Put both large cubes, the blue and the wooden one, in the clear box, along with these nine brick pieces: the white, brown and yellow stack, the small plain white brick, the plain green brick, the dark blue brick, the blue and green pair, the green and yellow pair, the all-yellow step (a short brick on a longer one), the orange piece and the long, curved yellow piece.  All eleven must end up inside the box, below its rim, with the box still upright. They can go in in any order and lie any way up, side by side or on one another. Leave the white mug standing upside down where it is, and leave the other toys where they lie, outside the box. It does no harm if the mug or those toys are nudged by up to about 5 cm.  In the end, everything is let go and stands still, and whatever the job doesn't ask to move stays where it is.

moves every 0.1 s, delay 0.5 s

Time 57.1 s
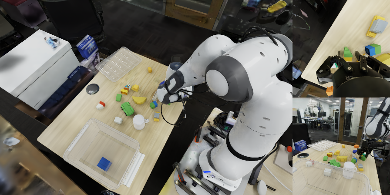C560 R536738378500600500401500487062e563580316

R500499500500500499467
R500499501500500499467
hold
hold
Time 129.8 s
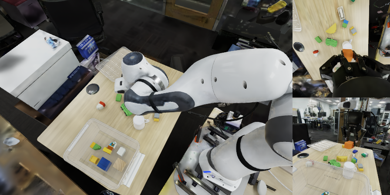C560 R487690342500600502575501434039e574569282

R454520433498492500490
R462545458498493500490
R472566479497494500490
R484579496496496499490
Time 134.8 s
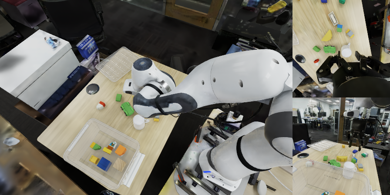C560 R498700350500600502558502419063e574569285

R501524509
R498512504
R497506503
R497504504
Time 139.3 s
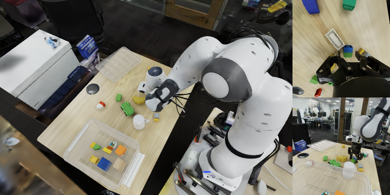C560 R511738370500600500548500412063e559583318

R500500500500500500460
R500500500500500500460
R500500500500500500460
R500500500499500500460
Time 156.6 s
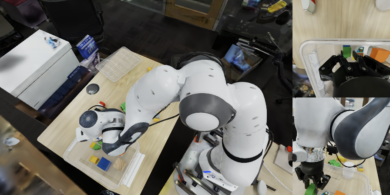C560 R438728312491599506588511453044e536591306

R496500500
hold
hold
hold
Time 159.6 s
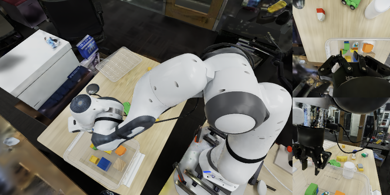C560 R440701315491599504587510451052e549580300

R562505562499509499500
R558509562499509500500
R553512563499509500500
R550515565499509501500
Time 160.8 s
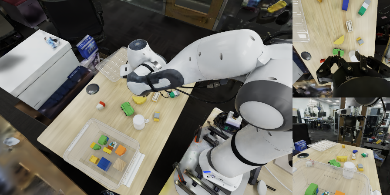C560 R494697371500600502572502431063e568572299

R545536572501506501500
R545538572501505500500
R536538563502504500500
R527537553502503500500
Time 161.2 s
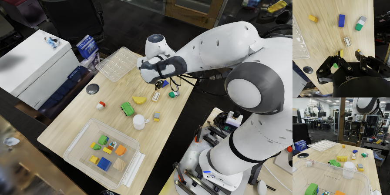C560 R512705389500600500566500425063e569575308

R514526532503501500500
R505515516503500500500
R499505509503500500500
R497499508504500500500
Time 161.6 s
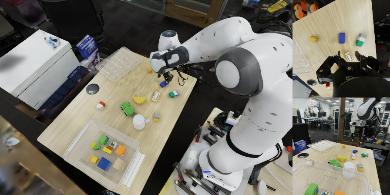C560 R529715406500600498561498421063e570581321

R497498508504500501500
R497498508504500501500
R497498508504500500500
R497498507504500500500
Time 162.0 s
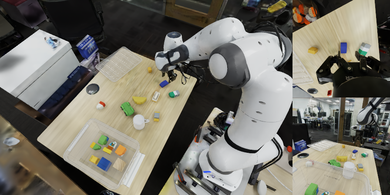C560 R535723413501600497559497419063e570586329

R498498506
R499499503
hold
hold
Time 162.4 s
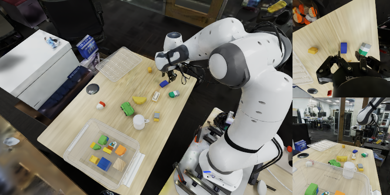C560 R535724414500600497559497419063e570586329

hold
hold
hold
hold
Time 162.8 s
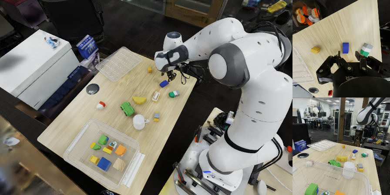C560 R534723415500600500560500420063e570586329

hold
R497516502
R493531506
R493542505
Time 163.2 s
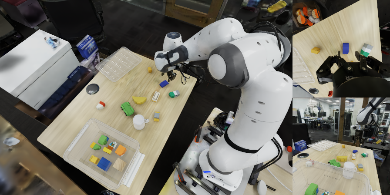C560 R535723416501600500559500420063e570586329

R493548505
R495541506
R496532508
R498519506
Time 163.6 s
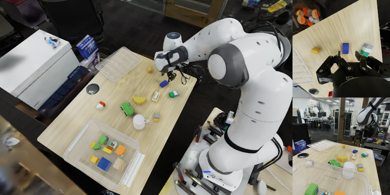C560 R534724415501600501559500419063e570587330

R499509502
R499504502
R499502502
R499502502
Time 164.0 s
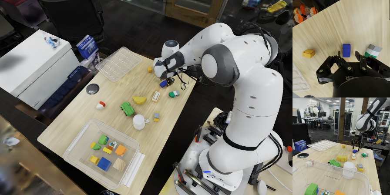C560 R533736414501600500559500419063e568592335

R499502502
R499502502
R499502502
R499502502
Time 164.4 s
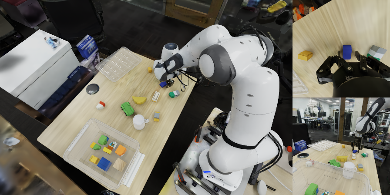C560 R534739414501600500559500419063e567594336

R499502502
R499501502
R499501502
R499500502
R499500502
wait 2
R500500500499500501460
R500500499499500500460
R500500499499500500460
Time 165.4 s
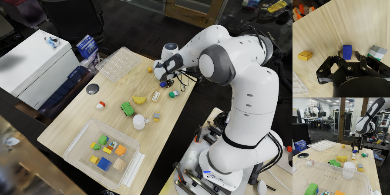C560 R533739414501600500559500419063e567594337

R501500499499500500460
R501499499499500500460
R501499499499500500467
R501499498499500500467
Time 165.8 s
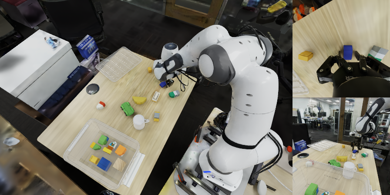C560 R533740415501600501559500419055e567594337

R501499498499500500467
hold
hold
hold
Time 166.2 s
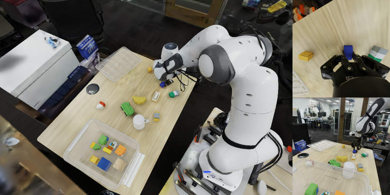C560 R533740415501600501559500419032e567594337

hold
R499485494
R498470489
R488449476500498501490
R480432463501497501490
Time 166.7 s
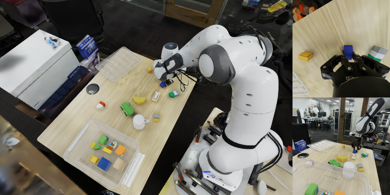C560 R533740415501600500559500419032e567594337

R470429446501496501490
R465432433501496500490
R461442424501496500490
R460451420501496500490
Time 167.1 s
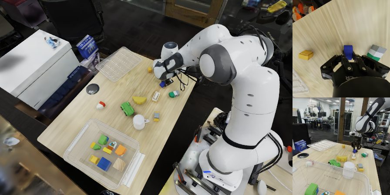C560 R532737414501600499559499420032e567592335

R459459419500495500490
R460464420501495500490
R459468421501494501490
R459470422501494501490
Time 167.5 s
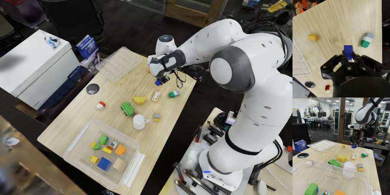C560 R522719403500600499564499423032e568582323

R458473423501494501490
R458475424501494501490
R457478425501494501490
R456480425501493501490
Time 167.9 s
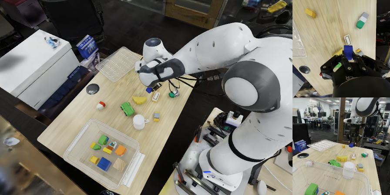C560 R506707381501600499570499428032e568575307

R455482426501493501490
R454484426500494501490
R452485428500494501490
R449487429500494502490
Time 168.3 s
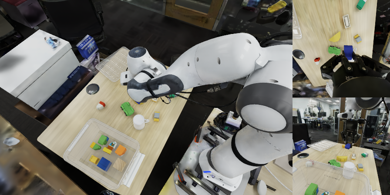C560 R490700359501600499576499435032e568572296

R447491430500494501490
R445497431499494501490
R443509439499495500490
R442520446499496500490
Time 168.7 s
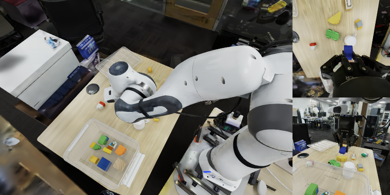C560 R476696336501600500581499442032e567571289

R455543468499497500490
R467563486498497500490
R479577501
R487583507
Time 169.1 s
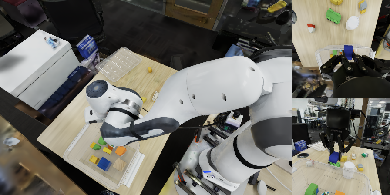C560 R461692314500600501586501449032e563572288

R490572506
R490558501
R489539498
R488526497501500503490
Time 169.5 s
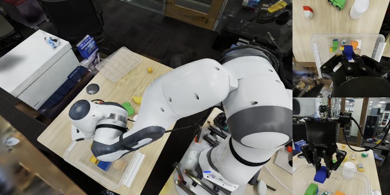C560 R450702303501600501588499453032e553577294

R493514497502500503490
R499507497502500503490
R499503498502500503514
R499502498502500503512
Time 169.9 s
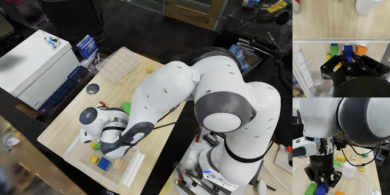C560 R451723305503600498588497453032e542585303

R499502498502500503512
R499502498502500503507
R499502498502500503500
R499502498502500503500
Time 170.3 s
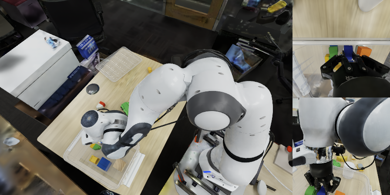C560 R450728305503600498588497453032e539588305

R501502498
R502501499
R502499501
R502497502
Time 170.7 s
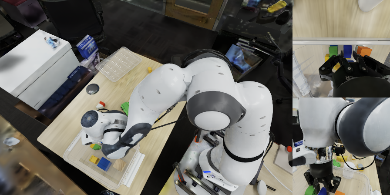C560 R450728305503600499589497454044e539588305

R501497502
R501497501
R501498500
hold
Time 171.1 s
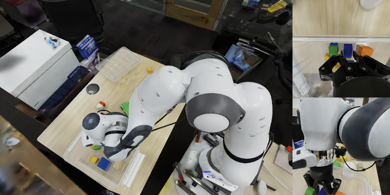C560 R450729304501600500589499454044e539588304

hold
hold
hold
hold
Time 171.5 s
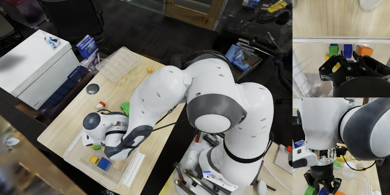C560 R450728305500600500589500454044e539587303

R503487499
R506474499
R508449502
R511430505
R517419517499501498510
R523416526499501498510
R533432542498508498519
R539449553498515499512
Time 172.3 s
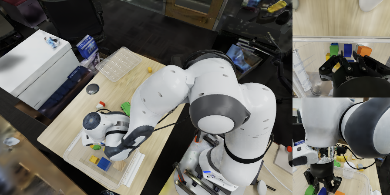C560 R450725305499600501588501453044e542585302

R542477563497523499519
R542497568497528499510
R537515570496533499509
R531524569496537499500
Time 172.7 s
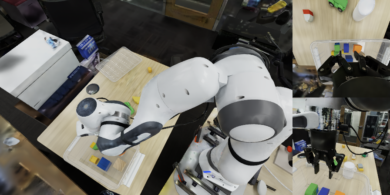C560 R452703310499600502586502450055e553577296

R526531568496539500500
R522536567497540501500
R523541567498540501500
R524544568498538501500
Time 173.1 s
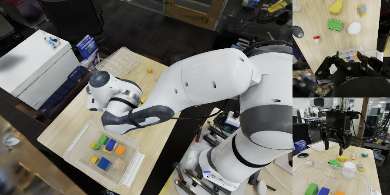C560 R463694331499600503572502430074e562573292

R523547567498535501500
R522548567498531501500
R514547556499524501500
R508545545499518500500
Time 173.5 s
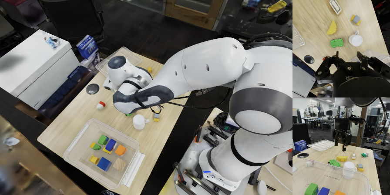C560 R475700353501600502538501407075e562574299

R502533525499510500500
R499521509498505500500
R496511503
R495505503
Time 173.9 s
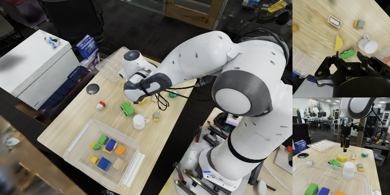C560 R486712372501600501502501400075e560578309

R495504503
R495504503
R495504503
R496505503
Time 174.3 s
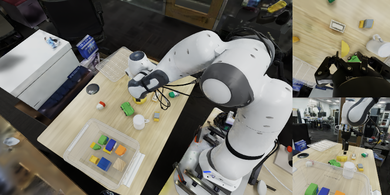C560 R490721378501600500490500401075e557582315

R497504502
R498503501
hold
hold
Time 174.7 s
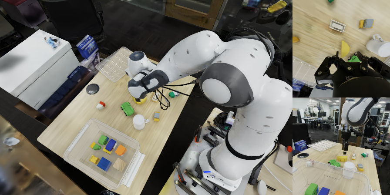C560 R490721379501600500489500401075e557582316

hold
R502499499
R502499499
R502499499
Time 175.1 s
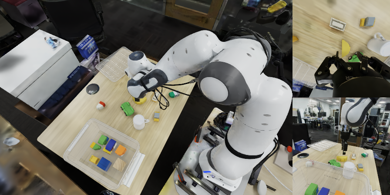C560 R489722379500600499489500401075e556583317

R502499499
R502499499
R502499499
R502499499
R499514502
R496530505
R495541506
R494547507
R493542508
R492533508503501502500
R495520504503501502500
R498511500503501501500
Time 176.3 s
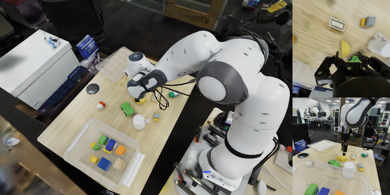C560 R489725379501600498490499401075e555585319

R499505500503501501500
R498502500503501501500
R499502501503501501500
R499502501503501501500
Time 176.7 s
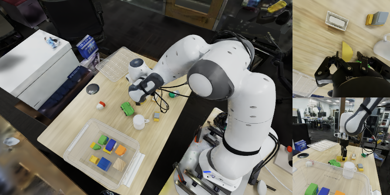C560 R489736379501600497490497401075e552590324

R499502501503501501500
R499502501503501501500
R499502499
R500502499
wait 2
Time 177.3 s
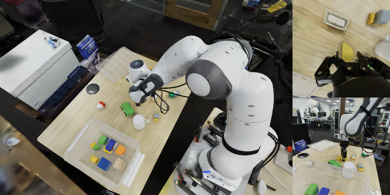C560 R489737379501600497490498401075e551591325

hold
hold
hold
hold
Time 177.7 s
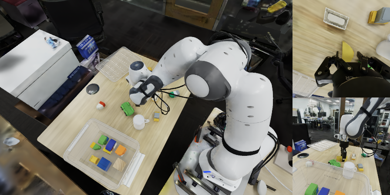C560 R489738379500600500490500401075e551591325

hold
R500499500500500500460
R500499500500500500460
R500499500500500500460
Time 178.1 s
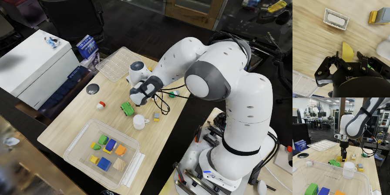C560 R489738379500600500489500401075e551591325

R500499500500500500460
R500499500500500500460
R500499500500500500460
R500499499500500500460
R500499499500500500460
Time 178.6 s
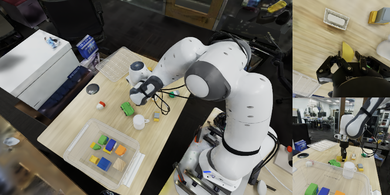C560 R489738379500600500489500401058e551591325

hold
hold
hold
hold
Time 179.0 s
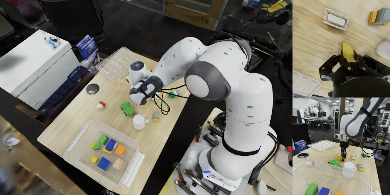C560 R489738379500600500489500401043e551591324

R502485496
R504471492
R502448482499502500490
R500431471498503499490
R497424456497505499490
R495424444496507500490
R493434432495508500490
R492444424495509500490
